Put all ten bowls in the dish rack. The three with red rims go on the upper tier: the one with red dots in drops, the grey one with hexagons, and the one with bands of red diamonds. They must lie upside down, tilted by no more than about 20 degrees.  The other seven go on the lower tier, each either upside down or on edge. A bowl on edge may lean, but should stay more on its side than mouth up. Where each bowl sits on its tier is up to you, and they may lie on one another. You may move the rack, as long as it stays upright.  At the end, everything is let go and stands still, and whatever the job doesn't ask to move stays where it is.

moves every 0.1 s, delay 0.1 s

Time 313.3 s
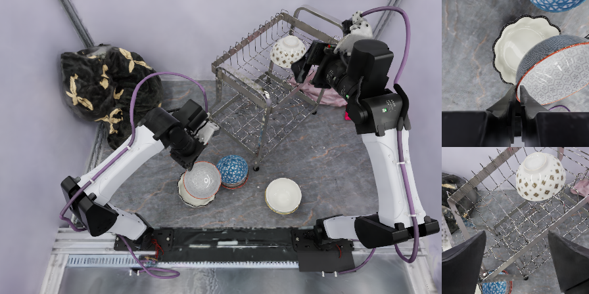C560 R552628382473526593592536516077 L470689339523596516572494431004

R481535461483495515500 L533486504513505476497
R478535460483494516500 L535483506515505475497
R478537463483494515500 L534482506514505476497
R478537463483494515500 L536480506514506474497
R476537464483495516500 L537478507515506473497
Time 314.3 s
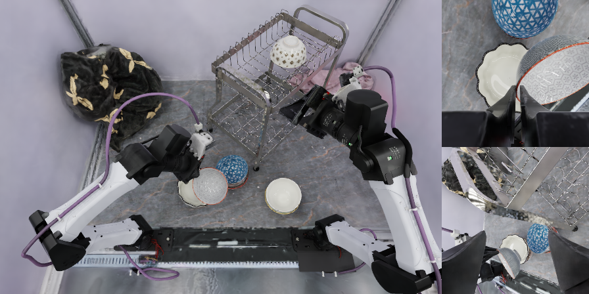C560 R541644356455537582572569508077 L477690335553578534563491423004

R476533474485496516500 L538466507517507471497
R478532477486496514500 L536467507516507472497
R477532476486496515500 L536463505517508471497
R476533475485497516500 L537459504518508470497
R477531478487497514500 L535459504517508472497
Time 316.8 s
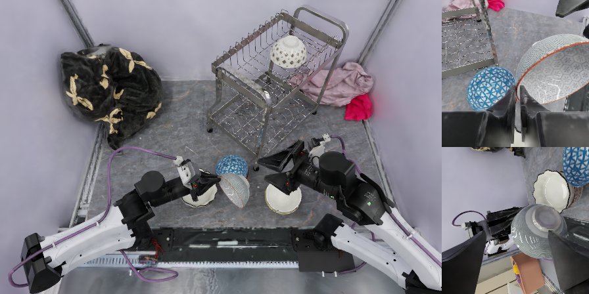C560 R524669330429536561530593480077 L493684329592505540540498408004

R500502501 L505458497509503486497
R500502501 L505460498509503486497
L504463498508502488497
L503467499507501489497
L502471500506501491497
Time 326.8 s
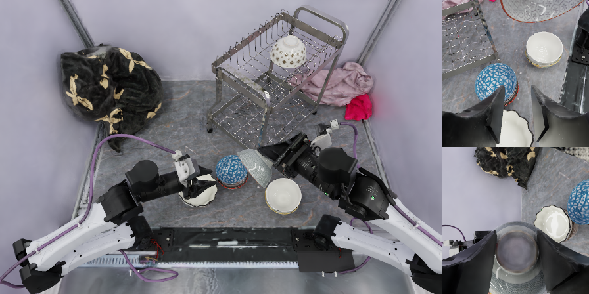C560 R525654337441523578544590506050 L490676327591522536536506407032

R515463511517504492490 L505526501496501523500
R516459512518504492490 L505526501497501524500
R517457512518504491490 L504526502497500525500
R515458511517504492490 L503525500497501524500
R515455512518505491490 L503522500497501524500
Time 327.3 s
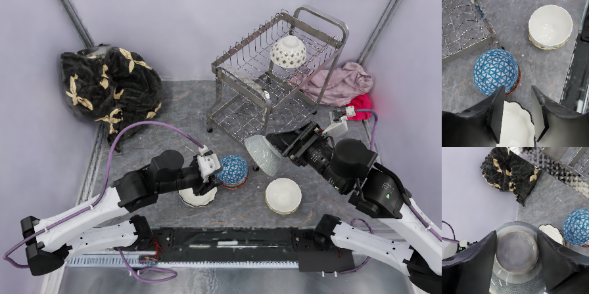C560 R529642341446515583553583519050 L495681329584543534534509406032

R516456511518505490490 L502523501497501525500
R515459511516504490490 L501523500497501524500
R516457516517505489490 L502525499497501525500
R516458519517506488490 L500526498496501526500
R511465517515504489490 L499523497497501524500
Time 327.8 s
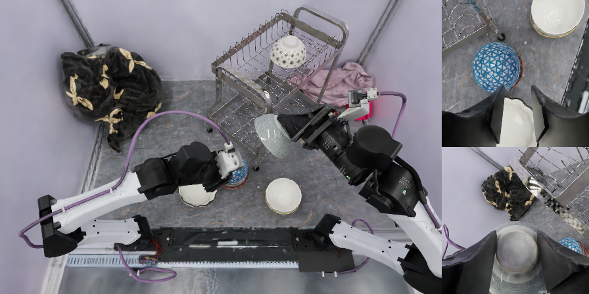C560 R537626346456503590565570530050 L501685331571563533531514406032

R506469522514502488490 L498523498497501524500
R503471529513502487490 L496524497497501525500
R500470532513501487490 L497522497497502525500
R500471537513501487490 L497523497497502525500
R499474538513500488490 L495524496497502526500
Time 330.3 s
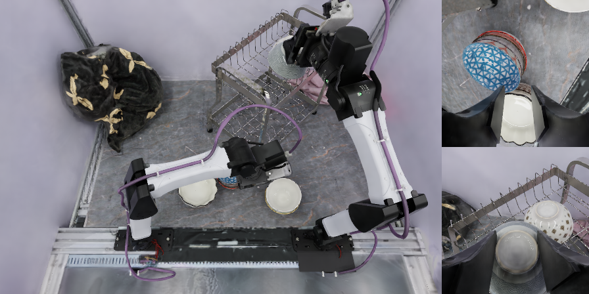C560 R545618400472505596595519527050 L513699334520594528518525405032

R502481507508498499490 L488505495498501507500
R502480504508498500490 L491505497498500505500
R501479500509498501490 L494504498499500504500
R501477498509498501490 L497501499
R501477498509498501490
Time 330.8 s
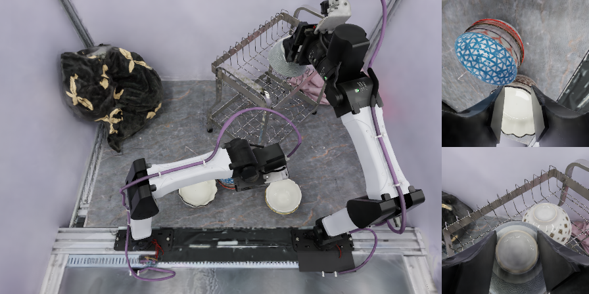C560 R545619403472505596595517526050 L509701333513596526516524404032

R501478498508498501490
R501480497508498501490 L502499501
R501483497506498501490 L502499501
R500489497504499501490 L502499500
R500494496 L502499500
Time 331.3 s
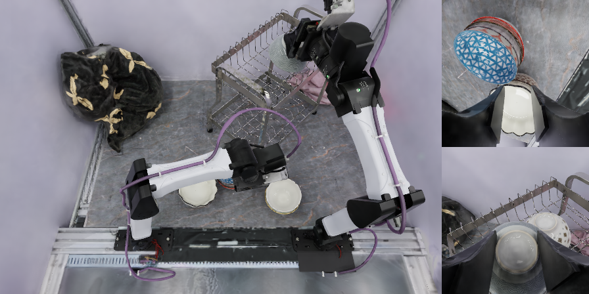C560 R545615403471499596594516529050 L509701333513596526516524404032

R500496496 L502499500
R502498497
R502498497 L502499501
R501499497
R501499497
R501500498
hold
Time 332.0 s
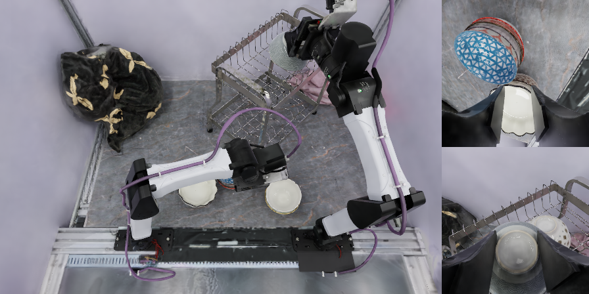C560 R545613402470497595594516530050 L509701333513596526516524404032

R500502500
R500503501
R500504501
R500504501
R500504501
R500504501
R500504502
R500503501
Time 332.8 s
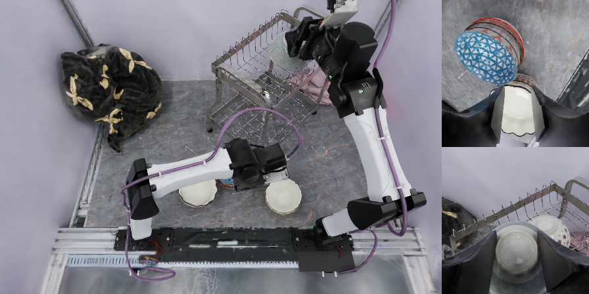C560 R545613402470497595594516530050 L510701333513596526516524404032

R500502502
R500502502
R501503508500500498490 L496504502497499500500
R503505515500500497490 L493508504495498501500
R505508529500501494490 L488520505492498503500
R507513542500502492490 L482530506489497505500
R506520550499502490490 L484537504490498505500
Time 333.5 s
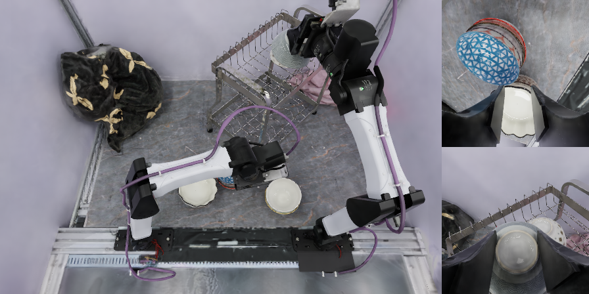C560 R547612405472497596595514528050 L509702334513596525518523404032

R505525552499501489490 L490537502492500504500
R503517538500500491490 L497527498494502502500
R502514532500499492490 L501521498496503500500
R502509527501499493490 L501518499497503499500
R502508526501499493490 L499518499497502500500
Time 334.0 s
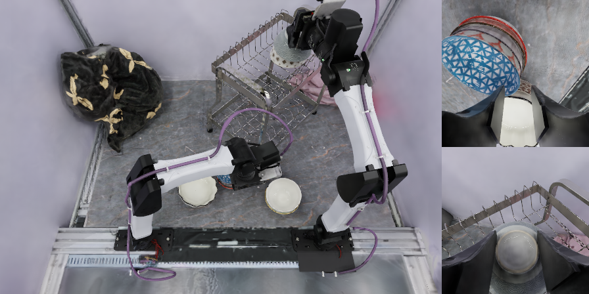C560 R551621421475504597597506524050 L507711336510597521521518404032

R500516523497499493490 L497515498497502501500
R498522519494499494490 L497510498497502501500
R497523515493498495490 L495509497496502501500
R497521510493498496490 L494509497496502502500
R497518507494498497490 L493509496496502503500
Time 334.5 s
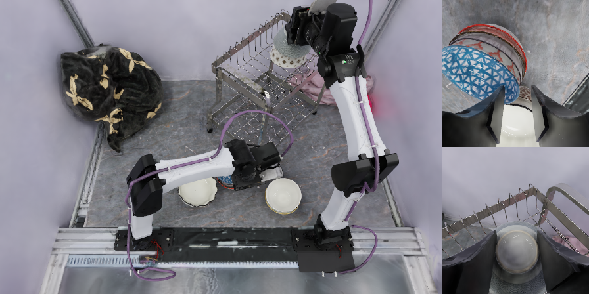C560 R551625427476508597597502524050 L508713337512597521520519404032

R498517506495499497490 L492509496496502503500
R498518505495499497490 L493508497497501503500
R498516505496499498490 L495505497497501502500
R498517506497499498490 L498502498
R498518506498499498490
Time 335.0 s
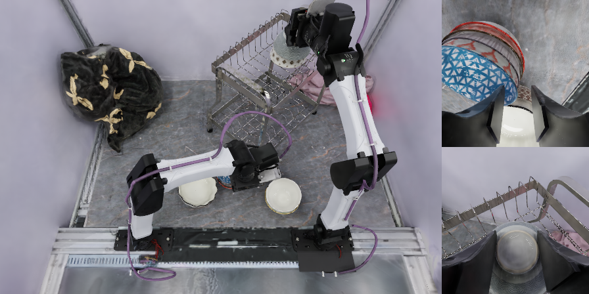C560 R551627427476512596597501524050 L507715336510598518519516403032

R498518506498499498490
R498517506498499498490
R499510504
R499506503
R499506503
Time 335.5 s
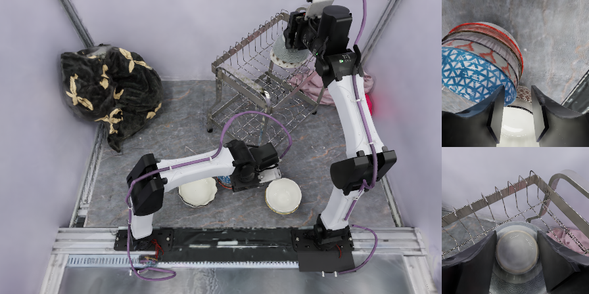C560 R551630428476514596597501524050 L507715336510598517518515403032

R498506503
R498505503
R499502502
hold
hold
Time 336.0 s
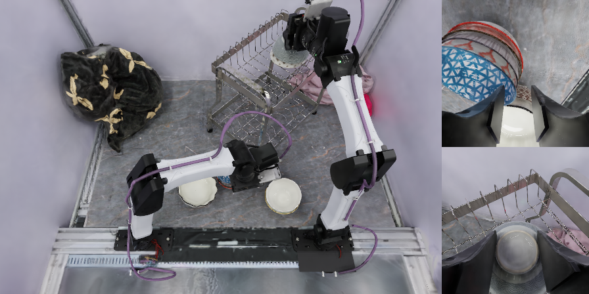C560 R550632429475515596597500525050 L507715336510598517518515403032

hold
hold
hold
R500501500500500500528 L500500501501500500468
R500501500500500500528 L500500501501500500468
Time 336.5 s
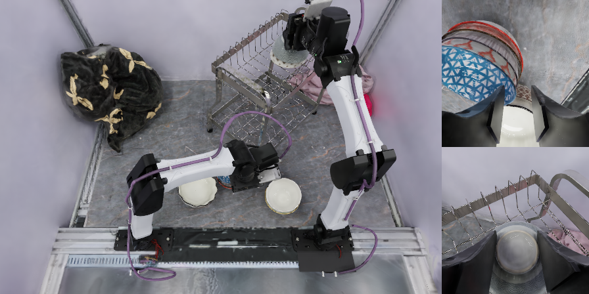C560 R550632429475514596597500525050 L506715336510598517518515403026

R500500499500500500527 L500500501501500500480
R500505498
R500509497496500500500
R500509497496500500500
R501509497496500500500
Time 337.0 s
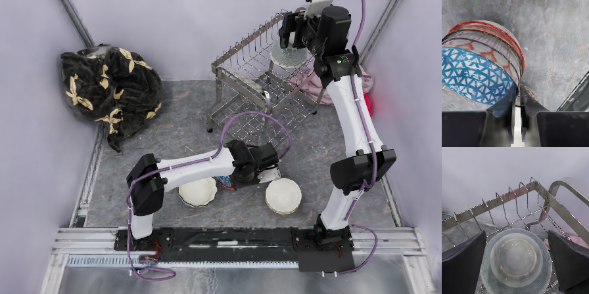C560 R550630430475511596597500525077 L506715336509598518518516403004

R501508497496500500500
R500506498497500500500
R500504499
hold
hold
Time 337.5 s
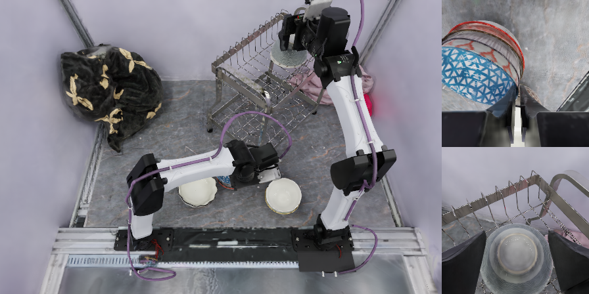C560 R550632429475514596597500526077 L506715336509598518518516403004

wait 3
R501493495 L499492499
R503488490 L499484500
R505484480 L498471500
R507480473 L497458501
R508478462502500501500 L495449504500499499497
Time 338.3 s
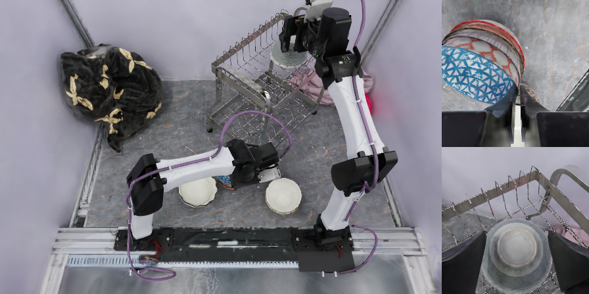C560 R551631426475516595597500526077 L506713336509598517518516403004

R508484456500500502500 L493447507501499498497
R505494466 L492459507
R501501468496499506500 L489461511503499496497
R497509469493498510500 L487460514506500492497
R495516464490497512500 L488453518508500488497
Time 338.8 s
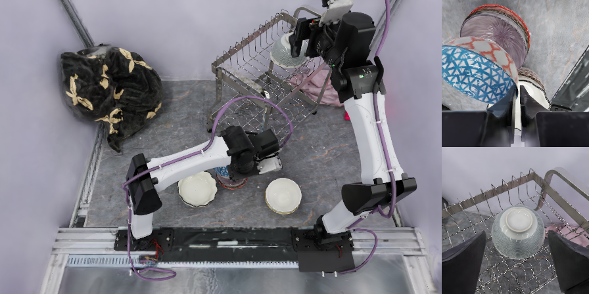C560 R554622410474511596597502526077 L505701337510598517520515403004

R495511474492498510500 L492454516509501487497
R493507471492497512500 L497454513511502484497
R490509469492497515500 L503457510513502483497
R489517467489497516500 L506461510514502482497
R487519463488497517500 L510463511516501480497
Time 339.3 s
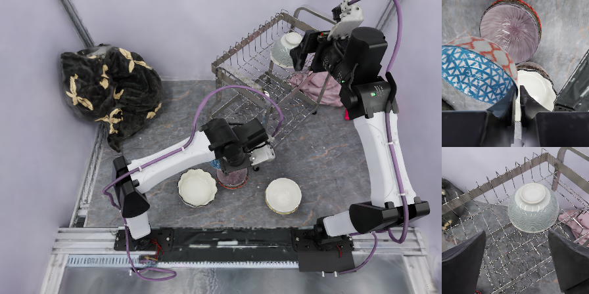C560 R553624396469515594595517528077 L501691340519595522524518404004

R486515462489497519500 L514464512518500479497
R484517465490496518500 L517466513519499479497
R481521466489495519500 L520466512520498478497
R477523467490494519500 L523465510521498476497
R477524471490495518500 L523465510520497476497
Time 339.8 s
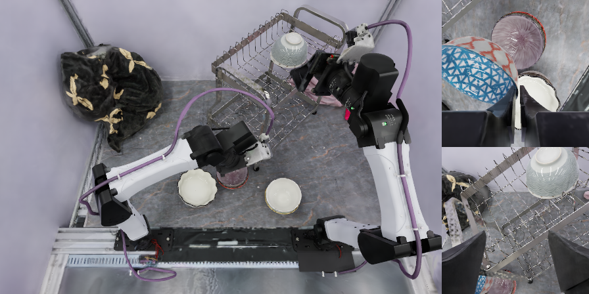C560 R551628379464517592588538528077 L502688340533589533527525407004

R475524472491494519500 L524462509520496474497
R475521474492495520500 L525460508521496473497
R476519478493495519500 L525461507520496473497
R475520478494495520500 L524461504520495472497
R475519478495495521500 L523459504520494471497
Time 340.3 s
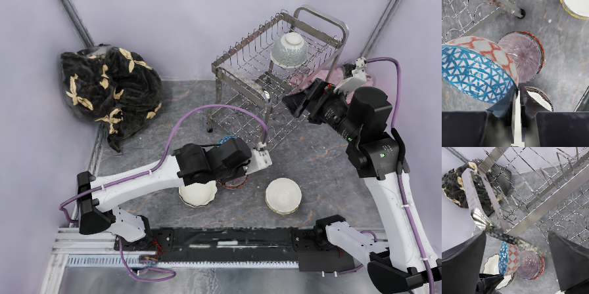C560 R544638365455519588577558527077 L505687337546577544531533411004

R477520481495496520500 L521458504520494471497
R478519480495496520500 L520456501519494470497
R479517481496496521500 L519454500519493468497
R481518484496497519500 L517454500518493469497
R483520484495498520500 L515454497518492468497
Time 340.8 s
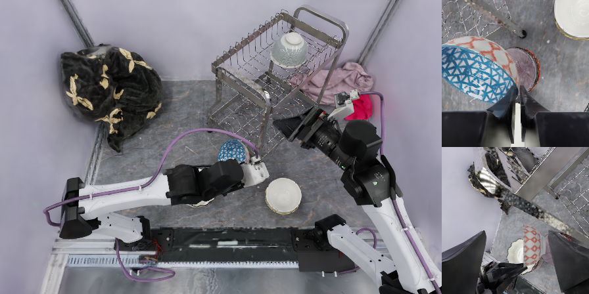C560 R537649352445513582560575528077 L507688332558561555537540416004

R483518483496498521500 L514453496517492466497
R485517487496498519500 L512453497516492467497
R486521486495498520500 L509452494515492466497
R487519486496498521500 L507449492514491464497
R488516488496499519500 L505450492513492466497
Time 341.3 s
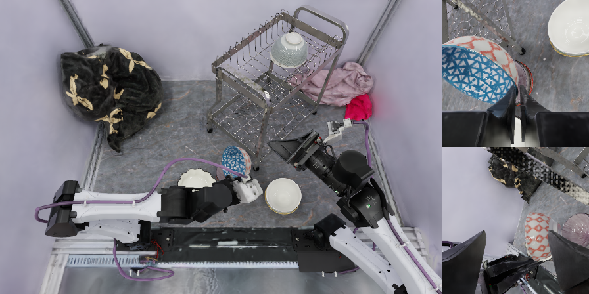C560 R532659341437505578540588527077 L509689326567540562546543422004

R489517486496498520500 L503451489511492466497
R490516487496498522500 L501451489511492465497
R493514491497499518500 L500453492508492469497
R494513492496499517500 L499455489507493469497
R495507494497500516500 L499454488505493469497
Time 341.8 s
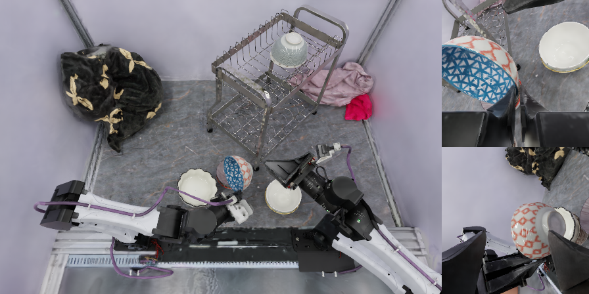C560 R528670333432495573519595524077 L510688318574517565555540427004

R495505496498500513500 L498457491504494473497
R496505498497500510500 L500463489502495476497
R498501502498501508500 L500466491501495478497
R498501500498501508500 L500470490501496479497
R497503500498500505500 L500474492500497483497
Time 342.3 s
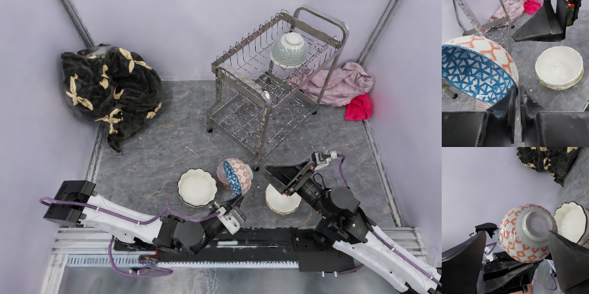C560 R527673330431487571505597522077 L510684312574499568564532430004

R497501501498501503500 L500473494500498484497
R498500503 L500473495499498484497
R498500504 L500476492499499485497
R498501503 L501480492499500487497
R498501503 L501480493499500488497
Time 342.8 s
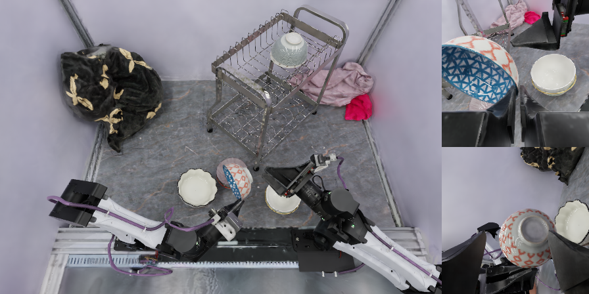C560 R526673330431486571502598521077 L510683310573493568568526431004

R497502503 L501480493499500488497
R497503502 L501480495500500489497
R497504502 L501481496500500491497
R499503501 L501481499500500492497
L501480499500500493497
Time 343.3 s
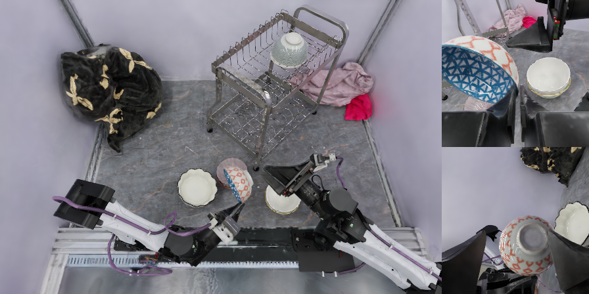C560 R526673331432486572502598520077 L510682308572489568569523431004

L501482499500500493497
L501482499500500494497
L501483498499500494497
L502486498499500495497
L502488498499500496497
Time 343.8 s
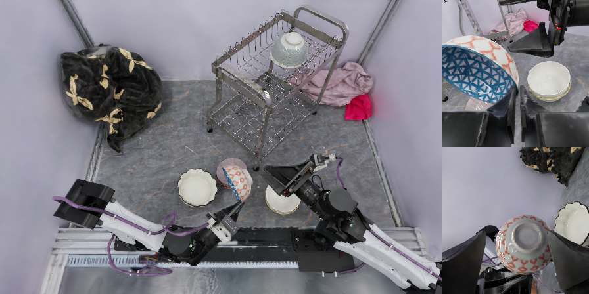C560 R526673331432486572502598520077 L510680308572487568569521431004

L502490499499500496497
L502494500
L501498500
hold
hold
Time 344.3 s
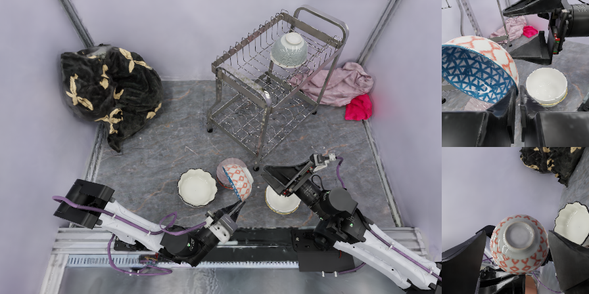C560 R526673331432486572502598520077 L510677308571485569570518431004

hold
L501502499
L501502500
L501502500
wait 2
R495501501
R490502503
R481502505501501499500
R477500507
R480496508503503500500
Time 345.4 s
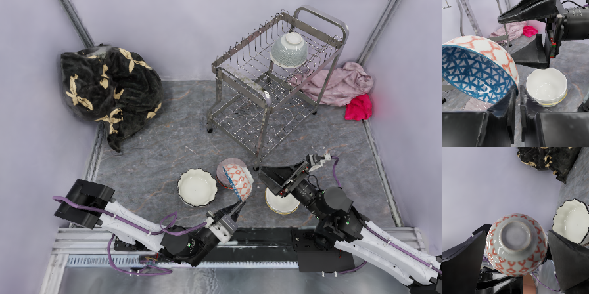C560 R522675331431490571504598518077 L510677308571485569570518431004

R486490507505504502500
R491486506506504504500
R492486504506503503500
R493490503505503502500
R493492501504503501500
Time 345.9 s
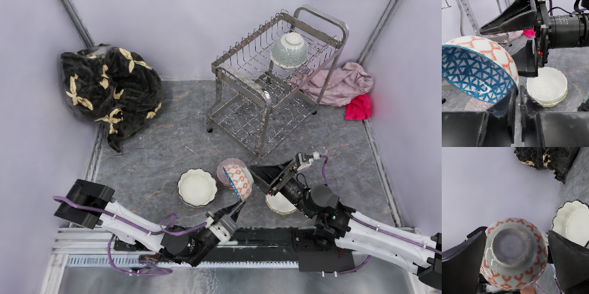C560 R516676332431490572505598518077 L510678308571485569570518431004

R493492499504502502500
R493493499504502501500
R494493500503502501500
R496494500503502501500
R499494501503502501500
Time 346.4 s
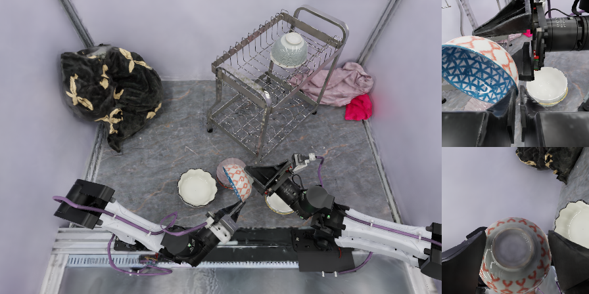C560 R513676332432489572504598519077 L510678308571485569570518431004

R500493501503502501500
R500495501503501500500
R500496500
R499497500
hold
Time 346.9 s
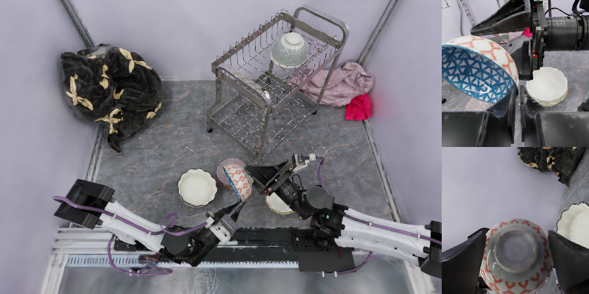C560 R513674332433487573504598521077 L510678308571485569570518431004

hold
hold
R500498499
R500498500
R500498500500500501460
